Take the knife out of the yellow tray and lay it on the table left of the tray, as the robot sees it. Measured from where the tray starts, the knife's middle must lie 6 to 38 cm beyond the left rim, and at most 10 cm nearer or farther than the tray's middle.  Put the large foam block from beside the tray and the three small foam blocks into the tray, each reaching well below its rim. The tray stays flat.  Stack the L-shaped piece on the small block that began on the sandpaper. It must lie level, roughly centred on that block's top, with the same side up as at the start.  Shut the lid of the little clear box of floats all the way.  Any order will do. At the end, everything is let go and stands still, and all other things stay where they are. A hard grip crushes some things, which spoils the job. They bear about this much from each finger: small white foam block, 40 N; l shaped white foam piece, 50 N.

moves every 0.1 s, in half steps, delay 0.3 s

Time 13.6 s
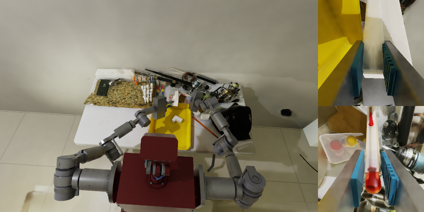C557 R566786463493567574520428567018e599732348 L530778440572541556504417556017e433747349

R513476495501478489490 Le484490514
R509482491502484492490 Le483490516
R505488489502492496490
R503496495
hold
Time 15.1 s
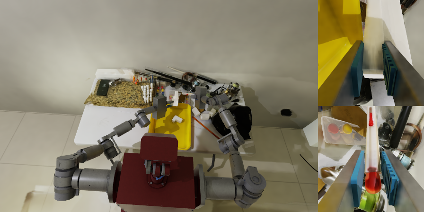C557 R569777462486570570506430571018e605729348 L530777441572542556504418557017e430745351

R471506486503504504490 L447470436506504510490e435534483
R480514477 L449492441516510535490
R495522469503500504490 L456510449525518557490
R500518469502500501490 L466512461529522563490
R502516470497502496490 L473516469531522564490e529486510
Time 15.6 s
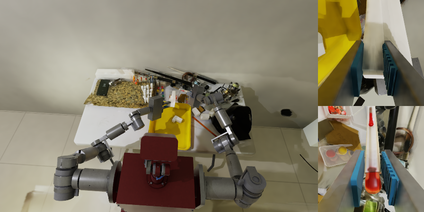C557 R562774461486567573521430568018e600731349 L522767429570546555512417554017e421750349

R499510475496500496490 L476518472531522564490e546498496
R500506478495496493490 L478518472527520562490
R501504480495494493490 L480516472529520563490
R500502482495496493490 L479514474529522563490e562514475
R503502486495494493490 L477518473528522565490
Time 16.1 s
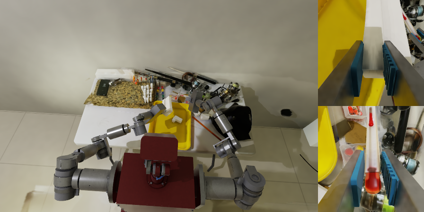C557 R561778453487568572519431569018e604736345 L513771419546567559568431524017e423746352

R507502490495492493490 L477524469527520562490
R504502493495494493490 L481538471526518555490e557558412
R500502496495494493490 L482554473523516549490e542558405
R502506496496494494490 L493566483511508528490
R503510499498496495490 L501574494502502505490
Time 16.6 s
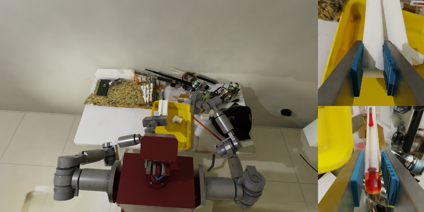C557 R562780449488573567510434574018e605736345 L506777412517568572598482494017e436750344

R503510499498498495490 L501556498
R499510497498498495490 L500538500e506518465
R499506497 L502518501500500500522e516514463
L501506498500500500522
R502480501 L503500499502502501510
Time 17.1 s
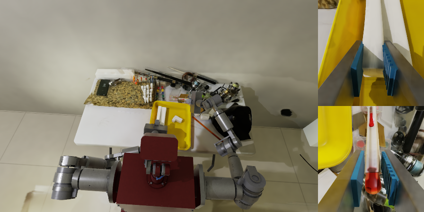C557 R562780449489575565506435576018e604734346 L504793409509565576599500488017e439760331

R504456506501498503490
R506458505505498507490 Le510502485
R510468503506500510490 Le511502483
R506486501504502506490
Re495510497
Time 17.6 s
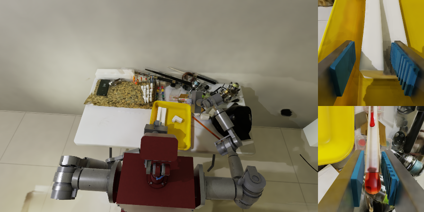C557 R563775449488575566505435575018e605733347 L504794409509564576599501488038e441761326

Re492508498
hold
hold
hold
hold
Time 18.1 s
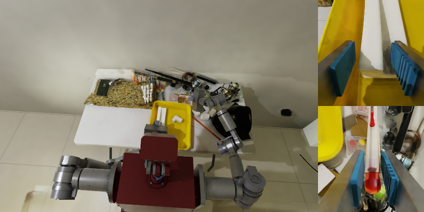C557 R564772449486573567508433574018e607734346 L504795409509564576599501488038e441762325

hold
R483500485496500504490 L498480490
R468502471494500508490 L496460480
R437504442488502516490 L470432470491500500500
R413506419482504522490 L443414463483500503500
R400506413481502524490 L408434475474500503500
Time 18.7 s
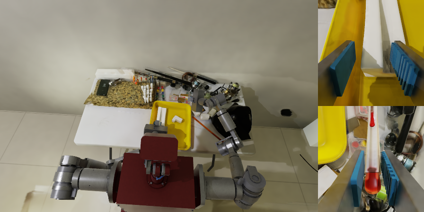C557 R562772447485574566509434575018e606735346 L504792408509564576599501488038e442762325

R398508412480502526490 L382454486465502503500
R390512421480502526490 L371464490465500503500e457476568
R382514431480502526490e442528487 L369470489468498502500e443472579
R375516445480504526490e432522489 L364476486470498503500
R371520454480504526490 L363482484471498504500
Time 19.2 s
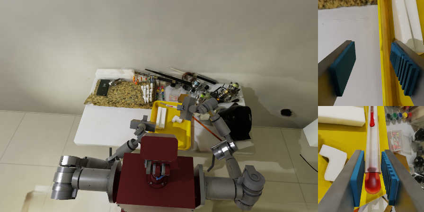C557 R537774426470579554524452584018e599740343 L481775401508580559599501486038e440759329

R370520461480502526490 L364490482474496503500e430482542
R368520464480502526490 L364494482477494502500e418486535
R368518464482502527490 L362498481479494503500
R368518464482504527490e441490493 L361500478479494501500
R376530466481504524490e444486492 L366500478479494501500
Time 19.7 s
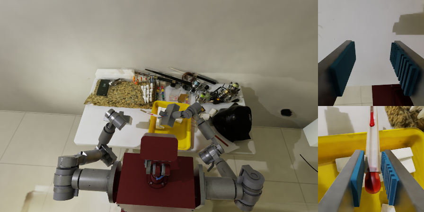C557 R503780412452578540536476590018e582744341 L444770396505594535599500488038e424754344

R387540467485502522490 L368498478479494503500
R426556474492500512490 L403498484486494502500
R461570483 L439498492493496501500
R486554493 L470500497e462492499
R496532498 L494500499e474496498
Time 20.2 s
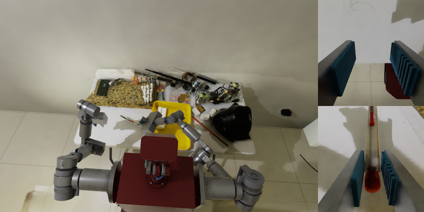C557 R468791402435571528541501591018e567742338 L406770390501599515600500494038e404750348

R498516499500500500519
R500504500500500500519
R499500502500500500508
hold
hold
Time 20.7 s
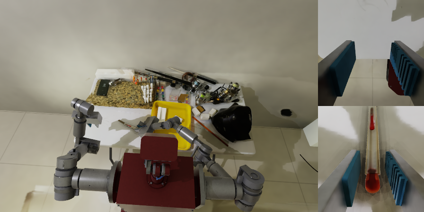C557 R467800401436571529541500591032e565740338 L403770389501599513600500494038e398748348

hold
hold
R507480499
R513458497
R535424502500502500500
R553396501498504499500
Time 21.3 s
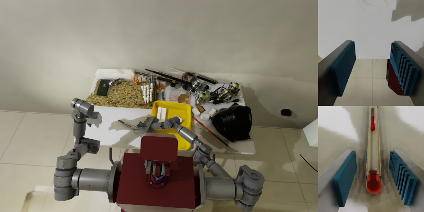C557 R467798401435570529541501591036e568739340 L403770389501599513600500494038e398748348

R591422518496512494512
R619454530494518490512
R632478536492522489500
R634492535490522488500
R634494535490522488500
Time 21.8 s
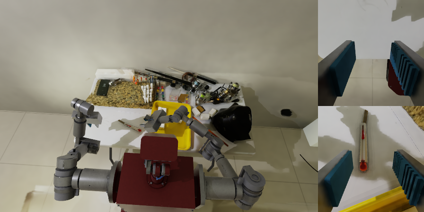C557 R482779402439573531547502588046e582735346 L403770389501599513600500494038e398748348

R634494535491524491500e556504494
R634494535491524491500e549506491
R633494537490524488500
R632502536490524488500
R631506538489524490500
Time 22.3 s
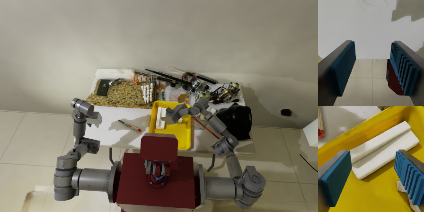C557 R519776413454581536565503576048e601733347 L403770389501599513600500494038e398748348

R629516541489524490500e524496496
R628522543492524489500e515500496
R623530540489522490500
R617532542489522490500
R582522532495516493500
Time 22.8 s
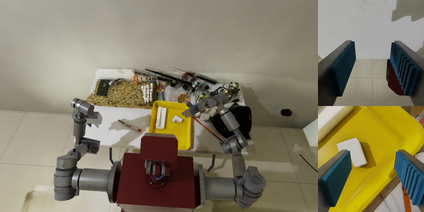C557 R555778423471589536581502559048e611731346 L403770389501599513600500494038e398748348

R551514518497510496500
R524506510
R505500503
hold
hold
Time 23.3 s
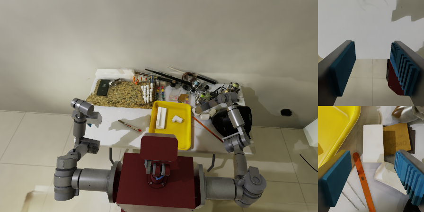C557 R578786431482593533589501546048e613728347 L403770389501599513600500494038e398748348

hold
R494518504
R490538506500496500500
R489554513
R488564519
R488548516
R490530511
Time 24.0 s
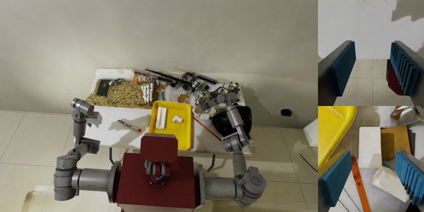C557 R578790433482592534588500547048e611728348 L403770389501599513600500494038e398748348

R496516504500500500494
R497504501500500500494
R499500502500500500489
R499500502500500500489
R500500500500500500489
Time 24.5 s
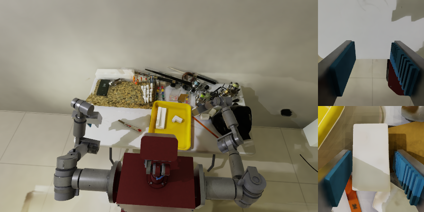C557 R576800436482593534588500547044e605729349 L403770389501599513600500494038e398748348

R498500499500500500489
R500500500500500500489
R500500500500500500489
R500500500500500500494
R501480498500500500494
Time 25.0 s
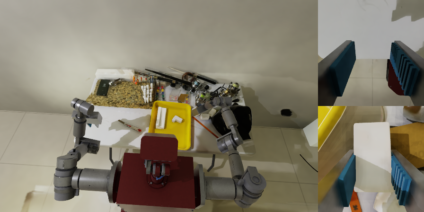C557 R576800436482593533588500547031e605729349 L403770389501599513600500494038e398748348

R501460498500500500494
R500430496500492500504
R496402496500486500500
R464428469500482500500
R432458440498478499500
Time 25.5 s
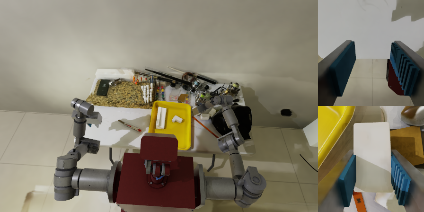C557 R575794435481593533587500548030e605729349 L403770389501599513600500494038e398748348

R414484422498478499500e481546480
R406502411498478499500e472554475
R402504409500476500500
R404504410500476500500
R422530428499482502500
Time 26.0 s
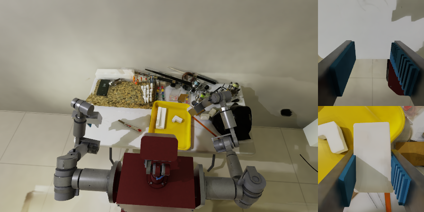C557 R560779422476592530577499564030e601735347 L403770389501599513600500494038e398748348

R440556446499486502500
R469576472500494500500
R493586492
R501564498
R501540498
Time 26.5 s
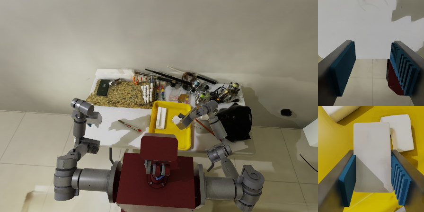C557 R539788403471592525565500576030e595746340 L403770389501599513600500494038e398748348

R500520500500500500520e511498501
R500506500500500500520e513492506
R502500501500500500506
hold
hold
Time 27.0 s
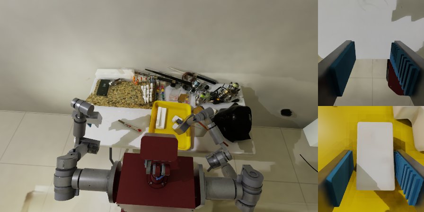C557 R539801402471592524565500576046e595751335 L403770389501599513600500494038e398748348

hold
R503482499
R504464496
R521436499501496498509
R535414502501492498509
R568436525506484496500
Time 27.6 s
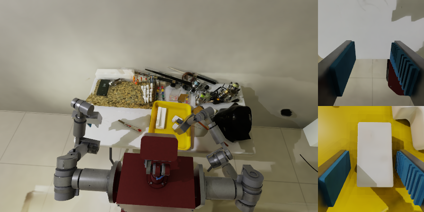C557 R539799402471592525565500576050e597750336 L403770389501599513600500494038e398748348

R597466543512476495500
R609482549512474495500
R613490551512472495500
R613496551512472495500
R614500549512472495500
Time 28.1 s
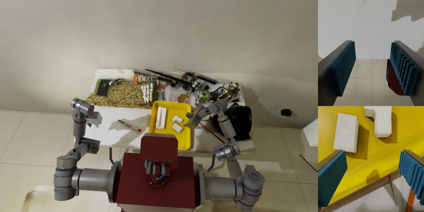C557 R556784407470592525552494585058e607743340 L403770389501599513600500494038e398748348

R611504546512474495500
R606508543511476496500
R574508530508482497500
R545504518505490498500
R521500508
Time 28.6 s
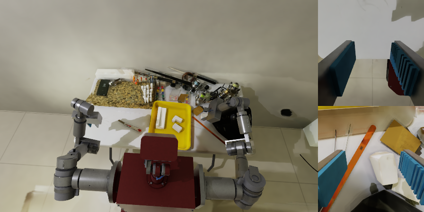C557 R587785421468591526525481595058e619735341 L403770389501599513600500494038e398748348

R505498503
hold
hold
hold
R493518505500496500500
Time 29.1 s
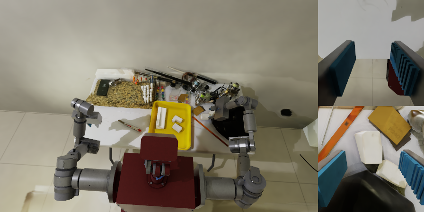C557 R596785424467591527519478596058e622731342 L403770389501599513600500494038e398748348

R488536510500492500500
R482552514500494500500
R478562518
R481548515
R487530509
R493514505500498500494
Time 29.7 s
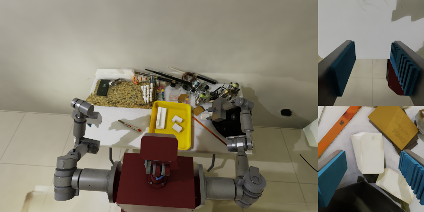C557 R593794427466590526515478596058e618731344 L403770389501599513600500494038e398748348

R497504501500498500494
R499500502500500500489
R500502500500500500489
R500500500500500500489
R500500500500500500489
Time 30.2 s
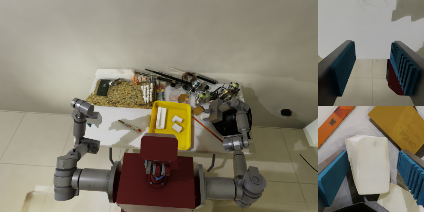C557 R590800428466590526514478597051e614731346 L403770389501599513600500494038e398748348

R500500500500500500489
R500500500500500500489
R500500500500500500489
R500500500500500500494
R501480498500500500494
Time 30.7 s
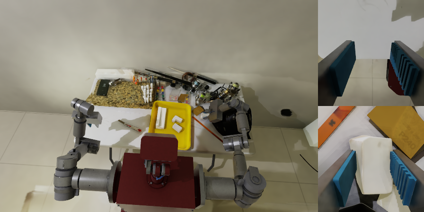C557 R590800429466590526514478596035e614731346 L403770389501599513600500494038e398748348

R503462499500500500494
R503434499500508500504
R499408497500514500500
R468432475500516500500
R436460453500520500500
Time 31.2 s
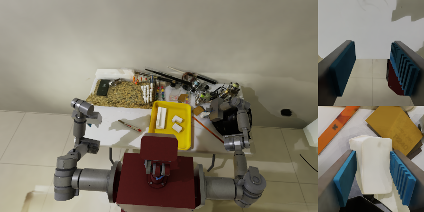C557 R590794429466590526515478596035e615731345 L403770389501599513600500494038e398748348

R414486435501522498500
R404502428501522498500
R399506424498520499500
R398504425500522500500
R398502427500522500500
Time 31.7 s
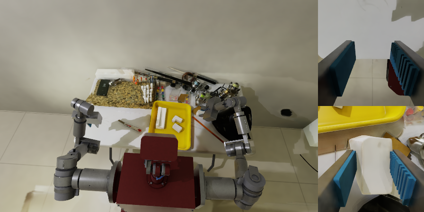C557 R575779419472590534535477591035e617738340 L403770389501599513600500494038e398748348

R398502427500520500500
R398502427500520500500
R398504425500522500500
R417528441501516498500
R439550457500510500500
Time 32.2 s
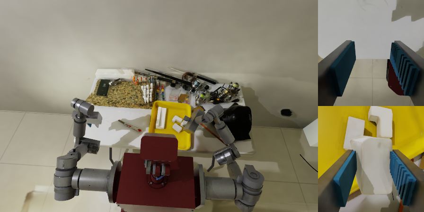C557 R548780398479590539554477581035e604747337 L403770389501599513600500494038e398748348

R469566476500506500500e507512486
R492578494e534506490
R504558502
R502536501
R501518498500500500520
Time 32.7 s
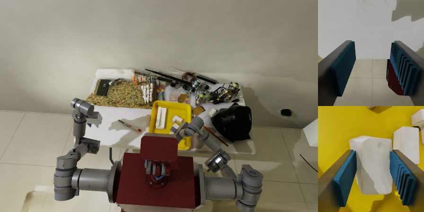C557 R531791386484590541563477575035e593752333 L403770389501599513600500494038e398748348

R501506498500500500520e518482518
R500502500500500500506e517480520
hold
hold
hold
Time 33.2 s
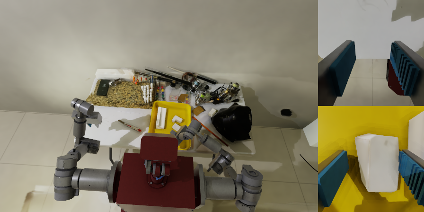C557 R531800386484590540563478575054e598753333 L403770389501599513600500494038e398748348

hold
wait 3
R502480496
R502460492
R520438501504510502494
R537422511505520503494
